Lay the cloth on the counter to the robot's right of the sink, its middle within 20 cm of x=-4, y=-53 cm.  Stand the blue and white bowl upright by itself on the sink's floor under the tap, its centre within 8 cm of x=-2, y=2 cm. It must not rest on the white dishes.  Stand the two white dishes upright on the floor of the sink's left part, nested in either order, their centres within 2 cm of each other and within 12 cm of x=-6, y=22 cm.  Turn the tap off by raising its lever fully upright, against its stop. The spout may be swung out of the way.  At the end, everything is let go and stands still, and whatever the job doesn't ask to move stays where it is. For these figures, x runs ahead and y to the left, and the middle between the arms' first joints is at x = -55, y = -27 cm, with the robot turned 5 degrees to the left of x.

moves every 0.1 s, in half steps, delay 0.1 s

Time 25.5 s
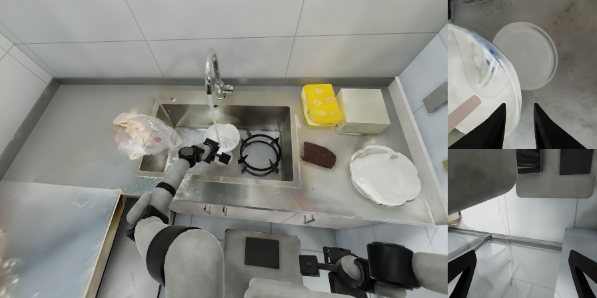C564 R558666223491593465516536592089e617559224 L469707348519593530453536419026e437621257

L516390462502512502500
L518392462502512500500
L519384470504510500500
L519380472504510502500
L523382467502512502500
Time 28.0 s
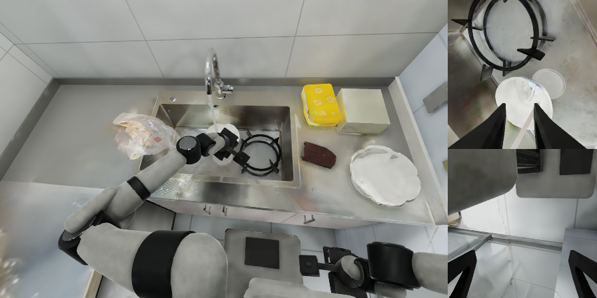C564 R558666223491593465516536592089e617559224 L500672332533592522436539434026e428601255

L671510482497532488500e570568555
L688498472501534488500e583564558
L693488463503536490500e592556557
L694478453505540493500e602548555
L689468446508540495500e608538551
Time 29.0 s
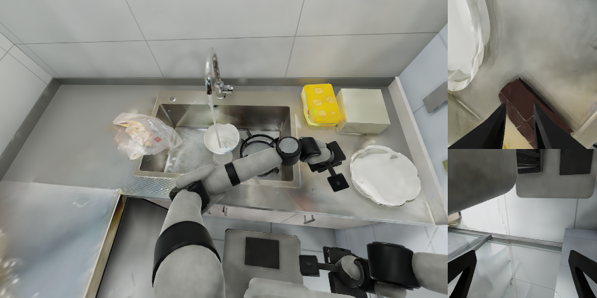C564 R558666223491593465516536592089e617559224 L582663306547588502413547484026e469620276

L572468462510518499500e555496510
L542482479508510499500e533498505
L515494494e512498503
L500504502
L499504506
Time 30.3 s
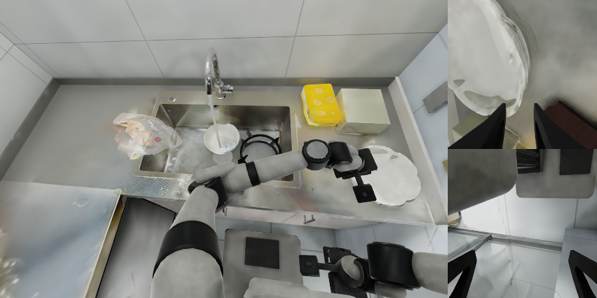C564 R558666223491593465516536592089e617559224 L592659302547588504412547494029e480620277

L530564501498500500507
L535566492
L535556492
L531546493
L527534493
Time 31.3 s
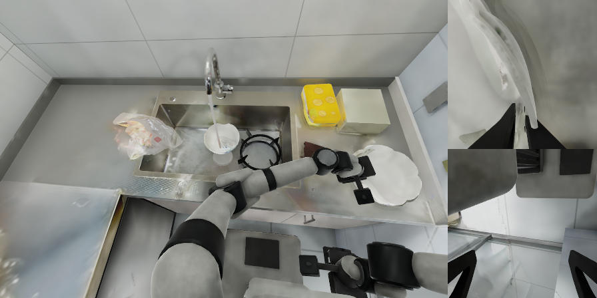C564 R558666223491593465516536592089e617559224 L602677303548588503413548494008e491624275

L497506494498500502493
L497506494498500500493
L498488496
L498468496
L490444503500494500493
L485426512502488498493
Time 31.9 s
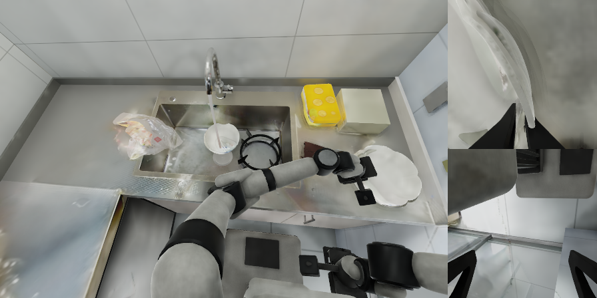C564 R558666223491593465516536592089e617559224 L600674301546589503411546493007e488624275

L471412527505476491494
L464404536507466487494
L466392538508462483494
L468388536508462481494
L466388538510462481494
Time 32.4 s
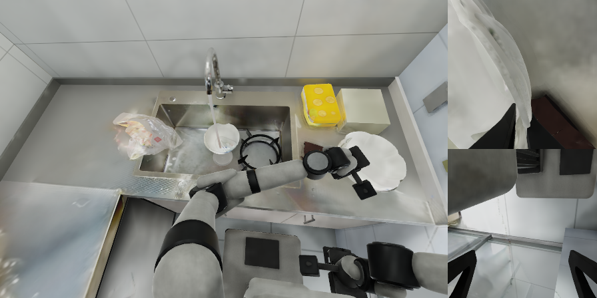C564 R558666223491593465516536592089e617559224 L586659307543589517418546467007e477623275

L462392542512462483494
L460396540512462485494
L460392542512462485494
L466390540514464482494
L468392540516466484494
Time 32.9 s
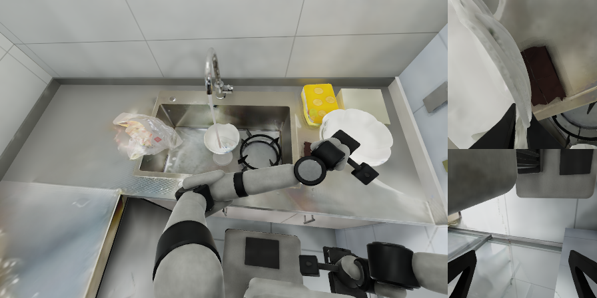C564 R558666223491593465516536592089e617559224 L573644315539586534436551442007e470621275

L487418528515482486494e494462517
L506442515513496491494e497470514
L517458506511502491494
L517460506509502491494
L515456510511502491494
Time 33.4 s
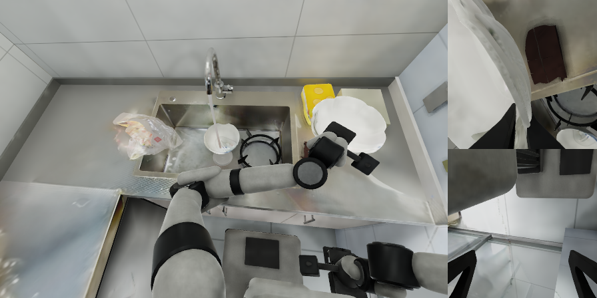C564 R558666223491593465516536592089e617559224 L569639317536585538442553438007e468618276

L515456510511500491494
L515460508509500491494
L511472507507502493494
L504488504
hold
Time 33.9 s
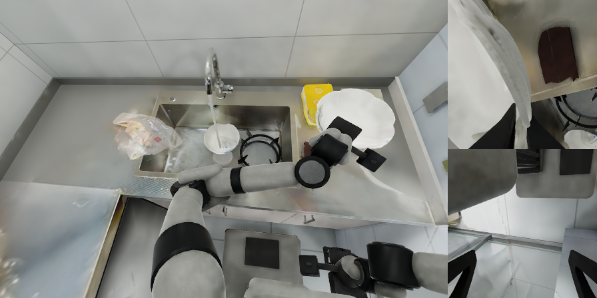C564 R558666223491593465516536592089e617559224 L571633318541581542444558441007e468617277

hold
hold
L488506515498492498494e496506496
L455520553495472494494e489522487
L403546605491446489494e477546472
L336588640485420488494e465564455
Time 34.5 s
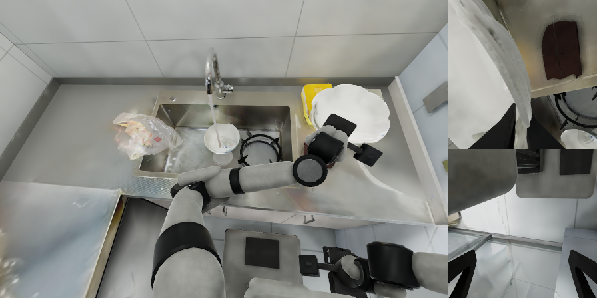C564 R558666223491593465516536592089e617559224 L564634327538580547458560432007e466621273

L275634638481402490494e457576440
L231672601477396496494e456582424
L331622540484438502494e472550449
L324624507487440505494e474546446
L283628485488426505493e475552432
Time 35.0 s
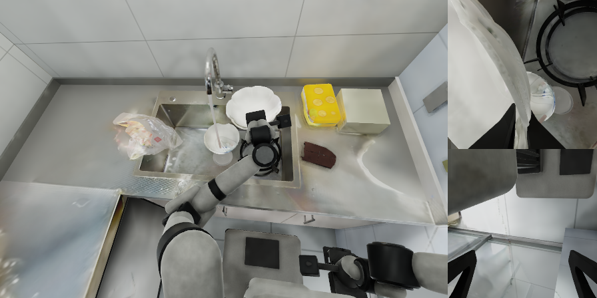C564 R558666223491593465516536592089e617559224 L514664349504585552518550415008e458636260

L318594491495440509493e478536448
L308608458490444519493e472528445
L336602429489446513493e482534440
L315592423492442517493e480530440
L365562438492462519493e479514458
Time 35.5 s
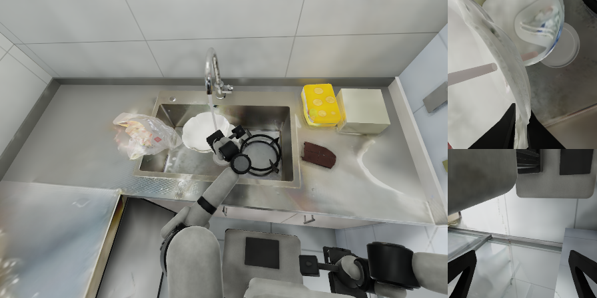C564 R558666223491593465516536592089e617559224 L463688340467586539557551436008e455645248

L454528469495488509493e490504481
L500504496
L498498502
L494498503
L494498503
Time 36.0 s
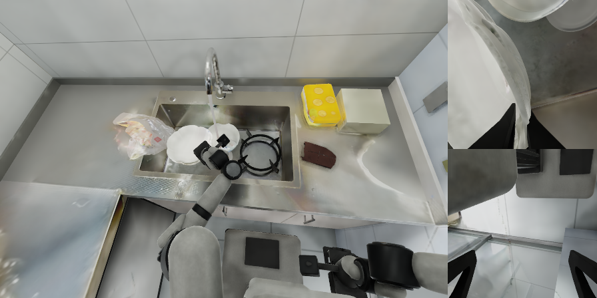C564 R558666223491593465516536592089e617559224 L458691336463586536559551438008e453646244

L494498503
L494498503
L494498501
L496500498
hold
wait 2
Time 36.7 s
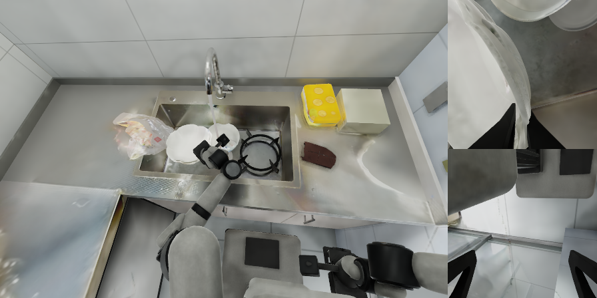C564 R558666223491593465516536592089e617559224 L458691336462585536559552438008e453646244

hold
hold
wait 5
L500526504506490497493
L505552508510478495493
L512576503509470489493
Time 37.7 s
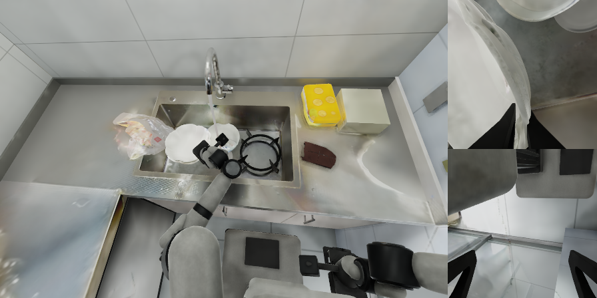C564 R558666223491593465516536592089e617559224 L455693338458583537563556446008e460648244

L528590497506470483493e633548486
L526586497507470487493e636532496
L520580496505468489493
L518570496499472492493
L512560497495472494493
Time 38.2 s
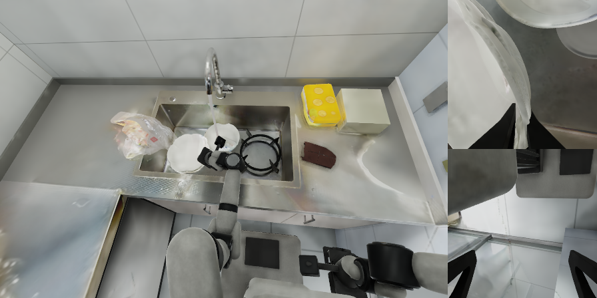C564 R558666223491593465516536592089e617559224 L456714337454585528579553468008e485653247

L505544506496474498493
L505534513496476500493
L516526518498488500493
L524524514
L523528508
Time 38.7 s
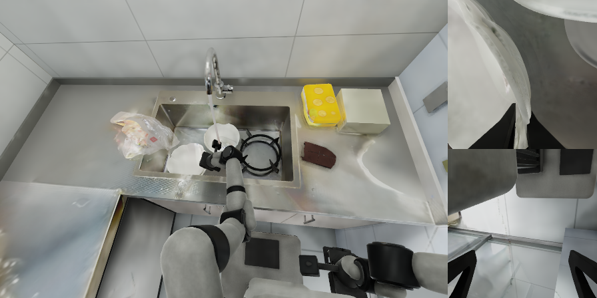C564 R558666223491593465516536592089e617559224 L454723337448584516581554479008e495645260

L520532502
L520524498499500494523
L522518496499500492523
L523518493499500492519
L525524487497500490500
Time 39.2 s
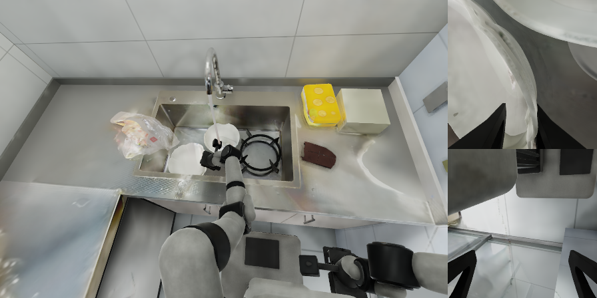C564 R558666223491593465516536592089e617559224 L453723340446582517580557480029e495642263

L526528483497500490500
L524528483497500490500
L521524486497500490500
L526498483497500494500
L531470485
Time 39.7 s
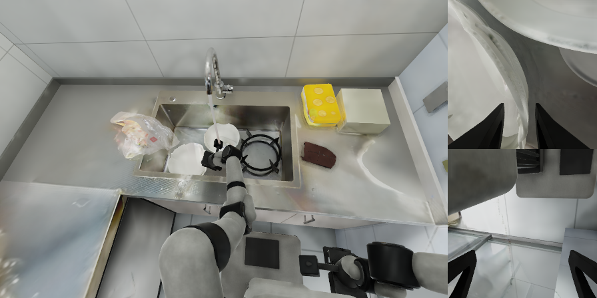C564 R558666223491593465516536592089e617559224 L456724338449585517582553480029e495644261

L533448488500502500500
L529442487500504500500
L518422496500516504500
L504406504501524508500
L509412509507530513495e451526459
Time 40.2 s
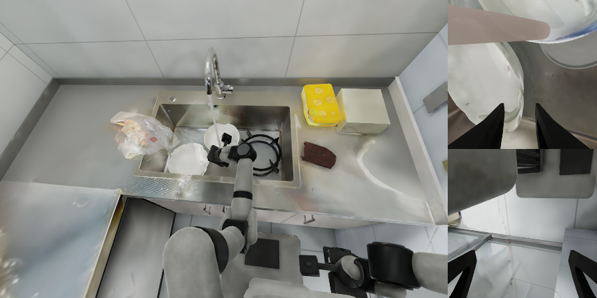C564 R558666223491593465516536592089e617559224 L467705339452585524579553470029e493651251

L515424510512532519495e481524456
L545444505512532515490
L561462504510536515493
L545462503512532519490e501518456
L545458505512532519494e504516457
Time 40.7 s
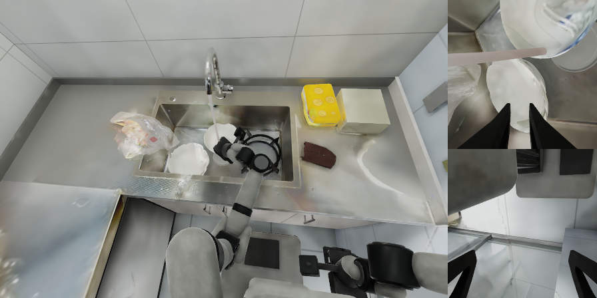C564 R558666223491593465516536592089e617559224 L476688343450572549558569457015e486655243

L555462504512532517493
L557458508514534519500
L541462506514528519492
L537468504512524515495
L518484502505514510500
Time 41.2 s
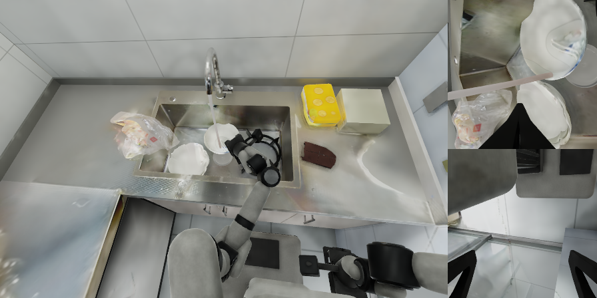C564 R558666223491593465516536592089e617559224 L490678346457559569536581453000e483657237

L502494498
L496500498
hold
hold
L499500512500502502500e499498506
L499496548503510510500e497490530
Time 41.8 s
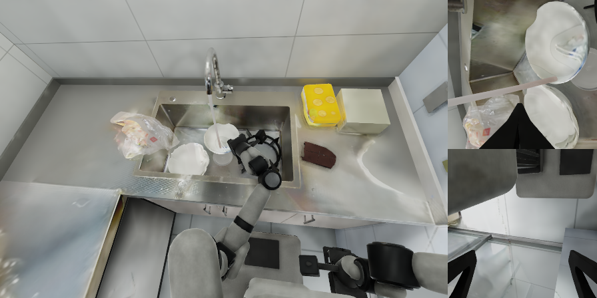C564 R558666223491593465516536592089e617559224 L491677346458557570532582453000e482656239

L500488597508518517500e495476563
L498474637512522521500e494460591
L501456657516526518500e497446607
L499440659519526512500e499434607
L497430645523522504500e501428600
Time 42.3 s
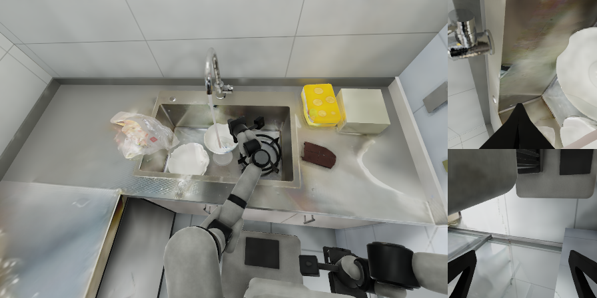C564 R558666223491593465516536592089e617559224 L491673377466544583509589456000e481647255

L499426623522518496500e503428586
L502432592519512494500e505438564
L502450556513506495500e506458540
L504478522504504498500e504482516
L502498504
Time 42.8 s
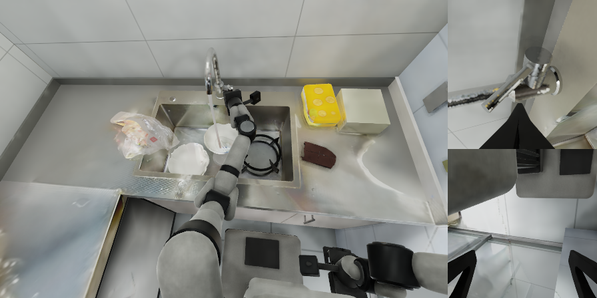C564 R558666223491593465516536592089e617559224 L490659398476533591508594468000e481635270

L500506498
L500508498
L500508498
L500506498
L500504498
hold
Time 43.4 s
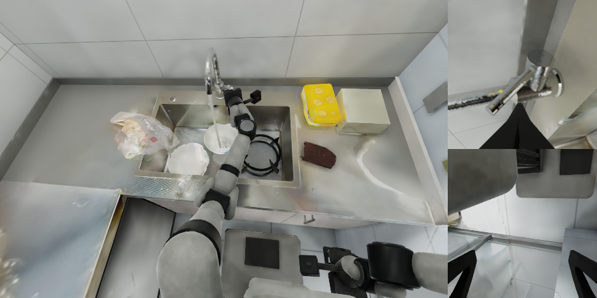C564 R558666223491593465516536592089e617559224 L491660397476534591508594467000e481634271

hold
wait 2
L500496520502506498500
L504492536502512498500
L501488530502508500500
L509472529504510500500
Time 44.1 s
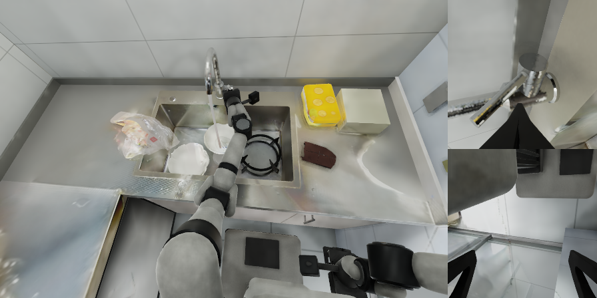C564 R558666223491593465516536592089e617559224 L489662401481535592507594465000e481632273

L511478529502514500500
L501484528502510500500
L500482522504506500500
L500480520504504500500
L504478520504506500500
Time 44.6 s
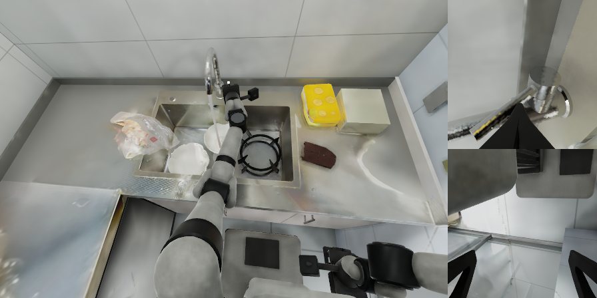C564 R558666223491593465516536592089e617559224 L491661406489536593504593464000e482626277

L504478518504506500500
L504480516
L503482514
L503482510504502500514
L503484506504502500509
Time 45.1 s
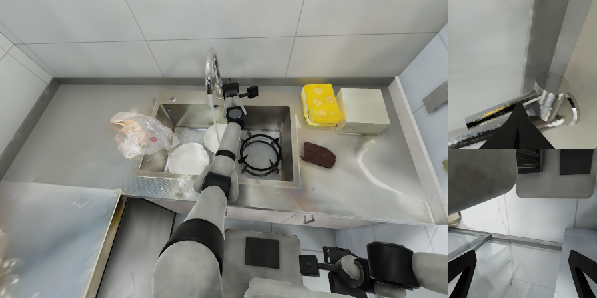C564 R558666223491593465516536592089e617559224 L491661408491536593504593464001e483622279

L502486504504502500515
L503484506504500502508
L501484506504500502514
L501482506504500502511
L498488504502500500515
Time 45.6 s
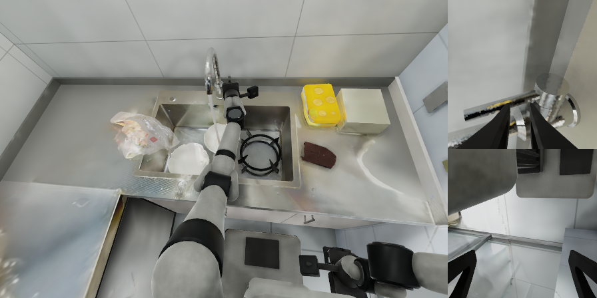C564 R558666223491593465516536592089e617559224 L491660408492535593504594465023e483622279

L502490504502500500510
L502494502500500500514
L498498500500500500511
L499494492502500500516
L501488488504500500511
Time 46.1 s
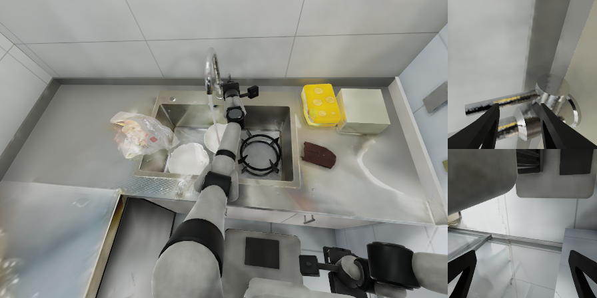C564 R558666223491593465516536592089e617559224 L492659408492535593504594466043e483623279

L497496490502500500515
L491518493496500500510
L491520495496498500507
L491518495
L493518495
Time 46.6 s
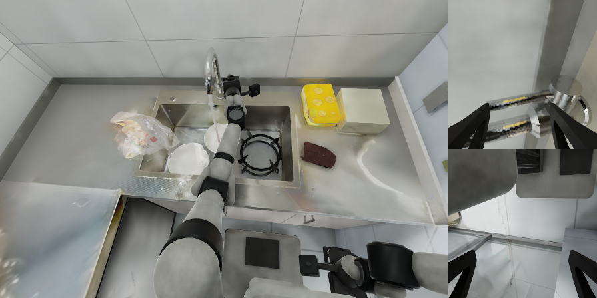C564 R558666223491593465516536592089e617559224 L493656408493532595503595469058e480627276

L493518495
L493518495
L493518495
L493518495
L493518495
L493512487
L492506479
L496494460496494500505
L502496441494488501505
L515490434494486499517
L521484435494484501515
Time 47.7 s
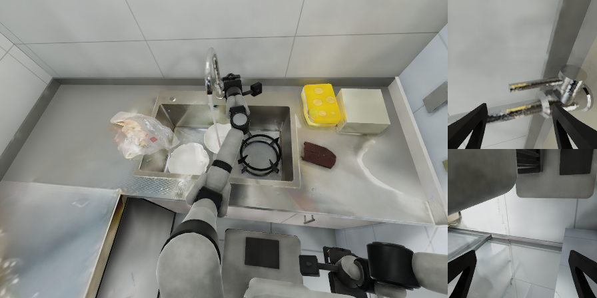C564 R558666223491593465516536592089e617559224 L494648399486531594506595469068e476633271

L523482447494486501522
L522486459496490500515
L506502477496494500508
L497518490
L491526495494498501500
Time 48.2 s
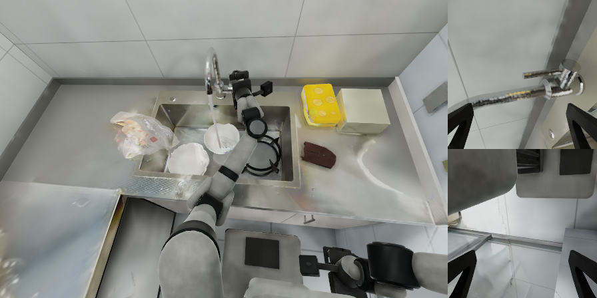C564 R558666223491593465516536592089e617559224 L499641391480531593507595470089e475636268

L493524495
L495522494
L495522494
L496516496
L498510498
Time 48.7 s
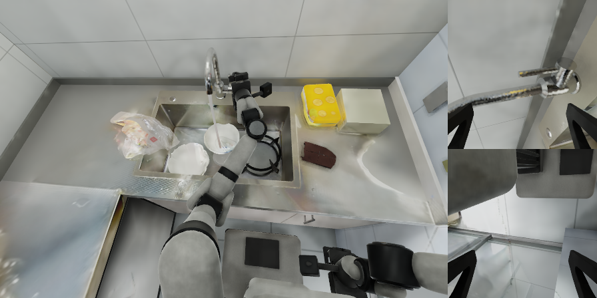C564 R558666223491593465516536592089e617559224 L499643391480532592508595469089e475636268

L498506498
L498504498
hold
hold
hold
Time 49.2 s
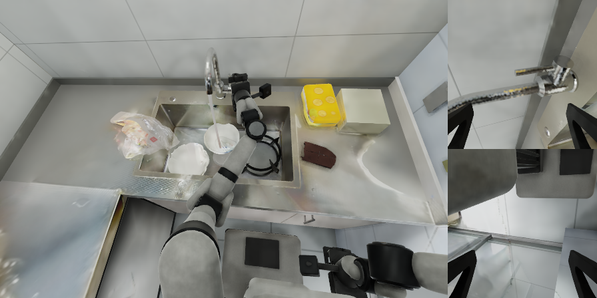C564 R558666223491593465516536592089e617559224 L498643390479533592508594468089e471636267

hold
L500488482490508505492
L498474464481518512492
L493456454480524518484
L489456453480526520489
L493452452478528520484
L495456452476528521490
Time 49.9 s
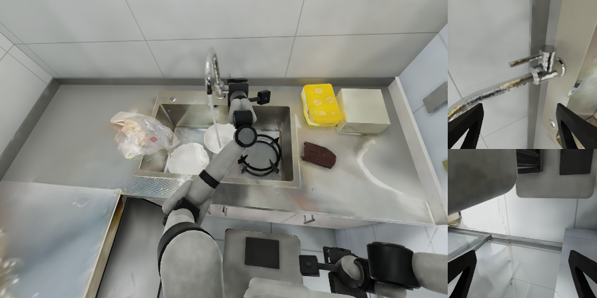C564 R558666223491593465516536592089e617559224 L497637379491550586488585449065e455630264

L495456450476528521484
L495456450478528518490
L491454453478526518484
L493454450478526518490
L495454450478526518484
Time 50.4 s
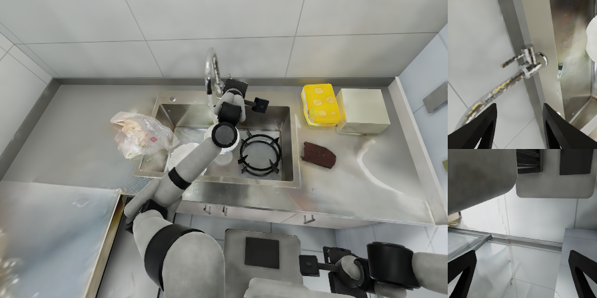C564 R558666223491593465516536592089e617559224 L496629365501568574461568438038e439617262

L495454450478528518490
L495454450476528521484
L495452448478526520490
L498450448478528518486e471404493
L498454448478528518492e475396491
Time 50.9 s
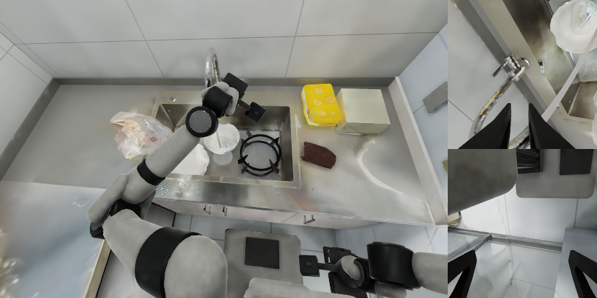C564 R558666223491593465516536592089e617559224 L496620352505583555437546437012e430602260

L492456463484522516489
L489468475487514511494
L497484486492508505500
L500492496e498472496
L500494500e500476496
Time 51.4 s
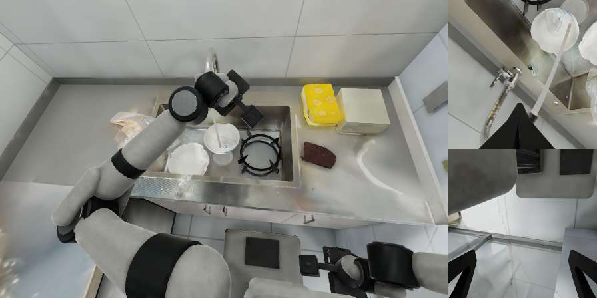C564 R558666223491593465516536592089e617559224 L494614345504589546426533441000e427589259

L502492502
L502492502
L504494502
L502496502
hold
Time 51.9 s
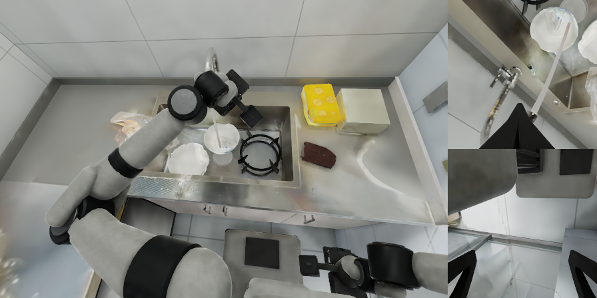C564 R558666223491593465516536592089e617559224 L494614345504589546426533442000e427587259

hold
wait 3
L501496508502496498500e502504502
L499482528506490485500e503512506
L492464557513480468500e505526510
L475448583517468454500e509540513
